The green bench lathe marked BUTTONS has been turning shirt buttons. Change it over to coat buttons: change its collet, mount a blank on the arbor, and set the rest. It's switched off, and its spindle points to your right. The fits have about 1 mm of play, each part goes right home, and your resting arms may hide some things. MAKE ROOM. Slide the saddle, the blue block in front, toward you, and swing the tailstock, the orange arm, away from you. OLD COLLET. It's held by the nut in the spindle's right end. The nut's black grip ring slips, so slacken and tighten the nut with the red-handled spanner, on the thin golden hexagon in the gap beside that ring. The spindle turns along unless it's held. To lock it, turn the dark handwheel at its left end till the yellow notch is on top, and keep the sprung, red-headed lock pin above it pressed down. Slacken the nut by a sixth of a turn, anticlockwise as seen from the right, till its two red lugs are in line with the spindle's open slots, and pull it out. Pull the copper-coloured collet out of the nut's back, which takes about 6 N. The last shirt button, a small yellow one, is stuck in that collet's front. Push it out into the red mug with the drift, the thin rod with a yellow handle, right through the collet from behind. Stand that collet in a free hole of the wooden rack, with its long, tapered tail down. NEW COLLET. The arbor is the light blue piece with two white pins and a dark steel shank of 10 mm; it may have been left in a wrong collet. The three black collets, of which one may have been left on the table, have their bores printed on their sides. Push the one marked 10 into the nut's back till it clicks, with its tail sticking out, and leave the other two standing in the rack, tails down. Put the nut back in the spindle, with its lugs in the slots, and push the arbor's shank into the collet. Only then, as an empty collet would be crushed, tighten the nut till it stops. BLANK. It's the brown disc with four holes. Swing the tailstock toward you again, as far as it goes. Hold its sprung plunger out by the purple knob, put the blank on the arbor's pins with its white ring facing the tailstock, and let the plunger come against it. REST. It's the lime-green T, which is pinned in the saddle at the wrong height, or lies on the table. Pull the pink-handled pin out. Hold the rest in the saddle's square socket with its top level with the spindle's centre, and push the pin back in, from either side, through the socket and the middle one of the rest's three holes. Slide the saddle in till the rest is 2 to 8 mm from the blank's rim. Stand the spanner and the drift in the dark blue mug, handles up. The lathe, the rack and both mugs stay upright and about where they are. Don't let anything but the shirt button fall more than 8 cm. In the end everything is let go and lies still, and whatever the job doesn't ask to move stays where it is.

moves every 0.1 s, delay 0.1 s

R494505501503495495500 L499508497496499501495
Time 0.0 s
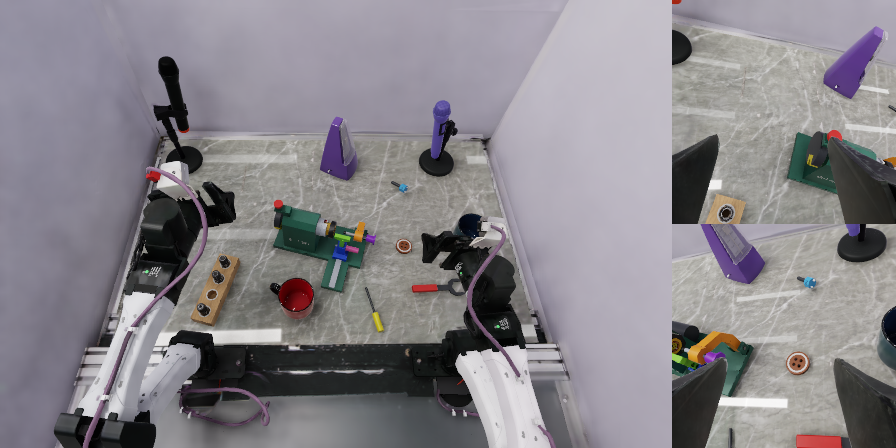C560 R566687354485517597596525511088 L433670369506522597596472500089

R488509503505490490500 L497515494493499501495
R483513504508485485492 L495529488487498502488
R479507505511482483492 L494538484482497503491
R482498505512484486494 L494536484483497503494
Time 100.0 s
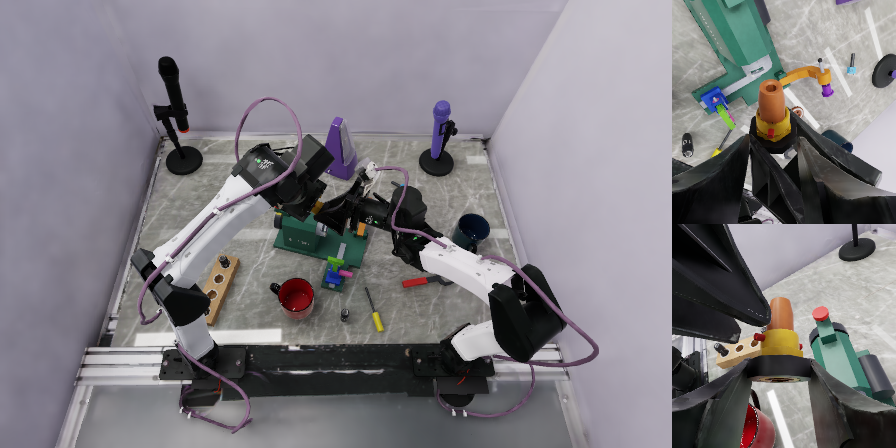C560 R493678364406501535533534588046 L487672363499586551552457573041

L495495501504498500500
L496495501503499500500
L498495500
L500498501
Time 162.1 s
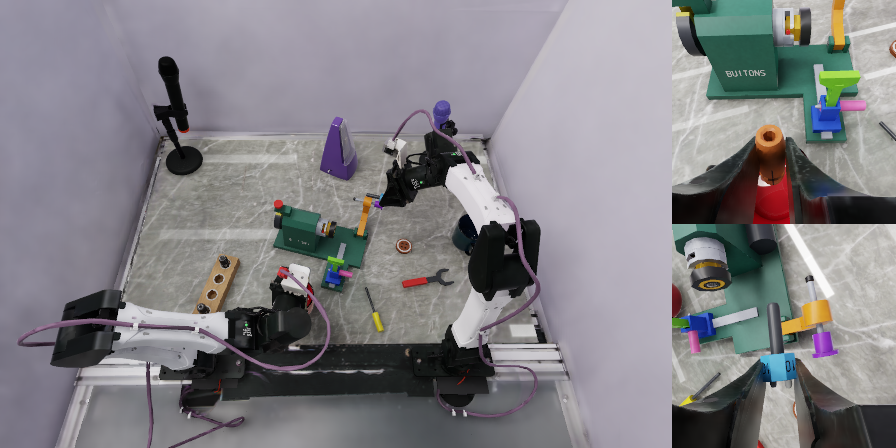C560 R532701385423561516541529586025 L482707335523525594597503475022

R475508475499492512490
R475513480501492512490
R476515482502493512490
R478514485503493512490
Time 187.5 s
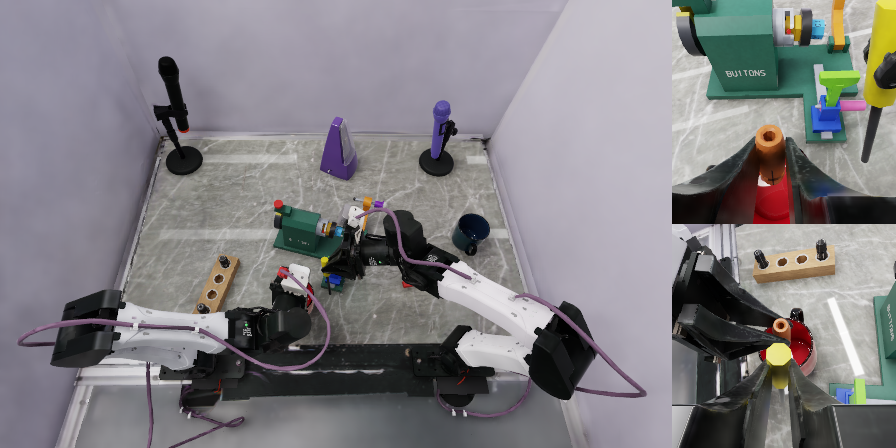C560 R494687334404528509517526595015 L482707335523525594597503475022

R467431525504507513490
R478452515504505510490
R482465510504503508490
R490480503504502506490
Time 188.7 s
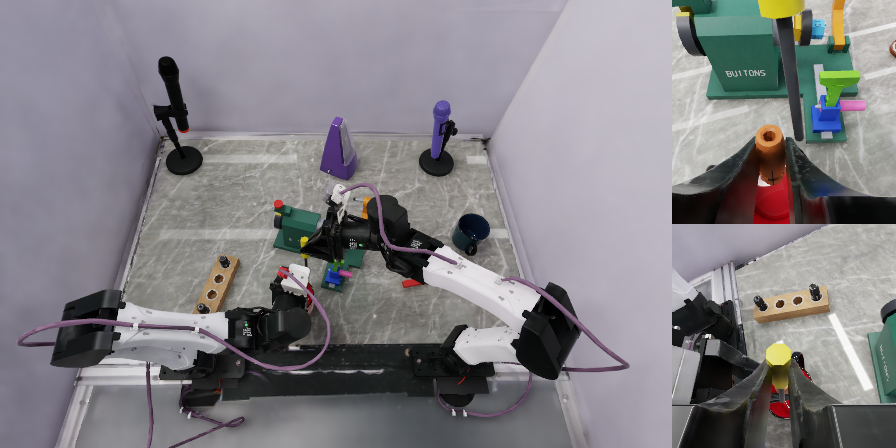C560 R484678340404522516522530593015 L482706335523525594597503475022

R495483502506500506490
R495484502506500506490
R496487502504500505490
R498491501503500503490
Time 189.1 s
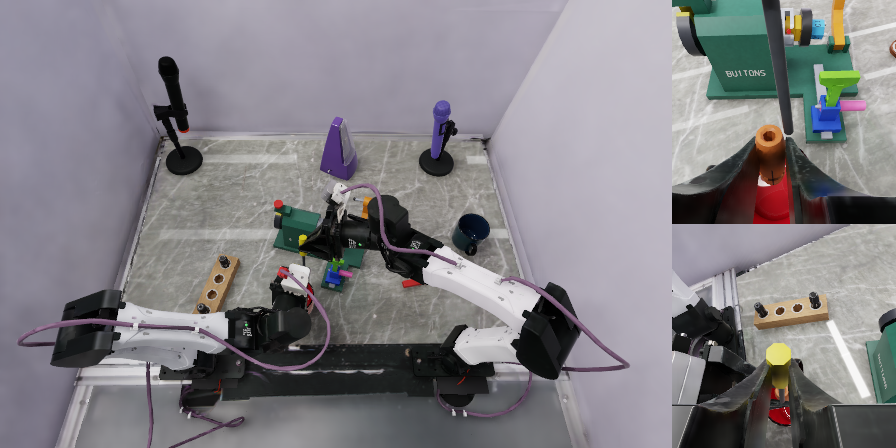C560 R483675340403518516521528594015 L482706335523525594597503475022

R499495501
R500498500
hold
hold
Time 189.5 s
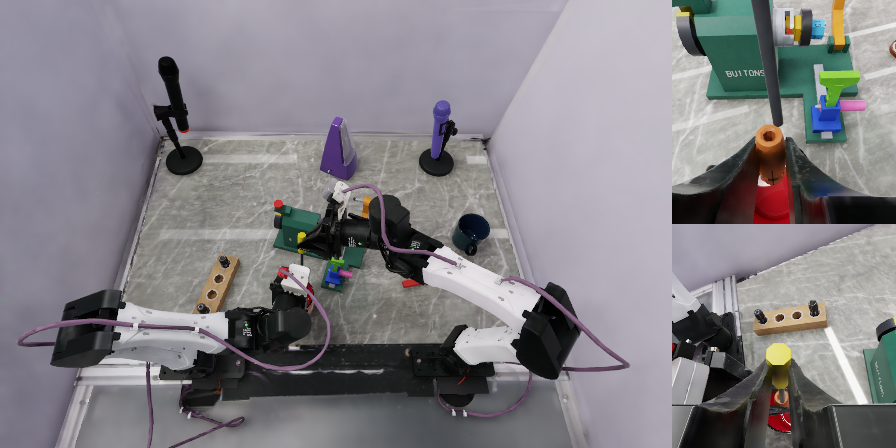C560 R483674340403516517521527594015 L482706335523525594597503475022

R501499499500501502490
R501499499501501504490
R501499498502501506490
R502501497502501506490
R502499496501501506490
R502496496501501506490
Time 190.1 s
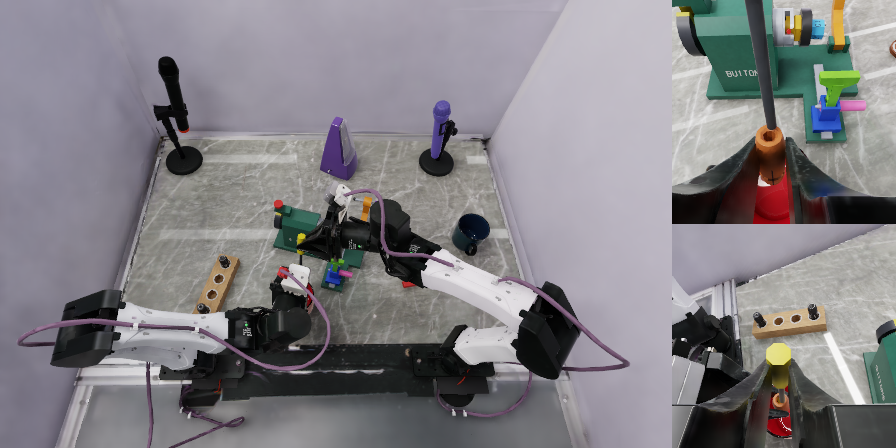C560 R483675340402513518520526594015 L482706335523525594597503475022

R503495497501501505490
R503496497501501503490
R503496498
R503496497
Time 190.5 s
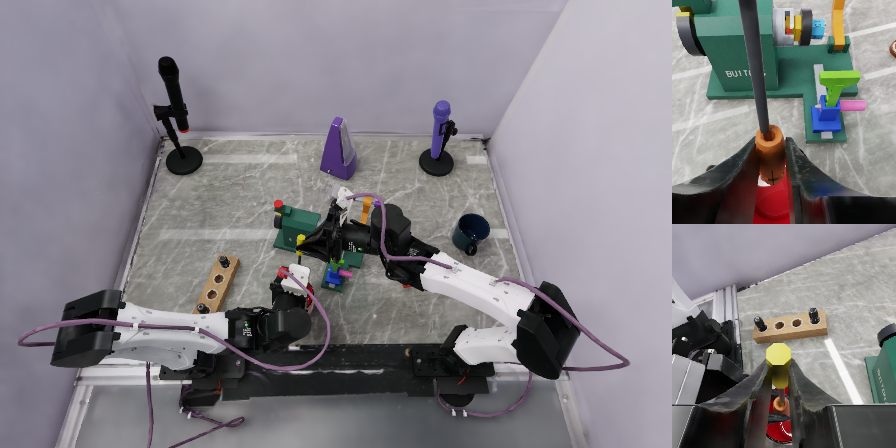C560 R482675340402510518520526594015 L482706335523525594597503475022

R504497497
R504498497
R504498498
R503498498
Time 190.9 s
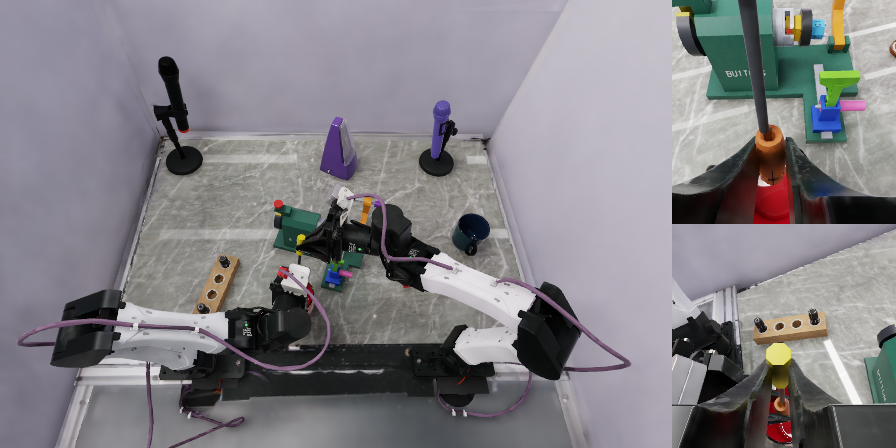C560 R483675340402509519520526594015 L482706335523525594597503475022

R502499499
hold
hold
hold
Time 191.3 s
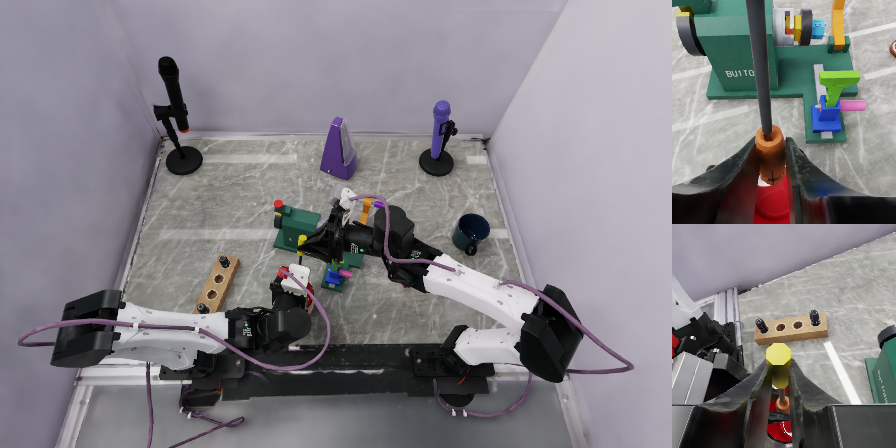C560 R483674339402508519520526594015 L482706335523525594597503475022

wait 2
R499502501
R499503500
R499504500
R499505500
R499505499
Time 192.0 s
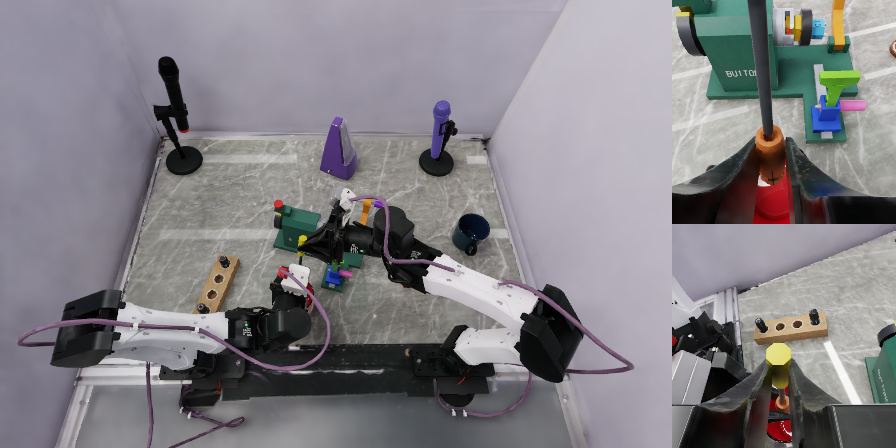C560 R483675339402508519520526594015 L482706335523525594597503475022

R499505499
R498507499
R497508498
R497507498
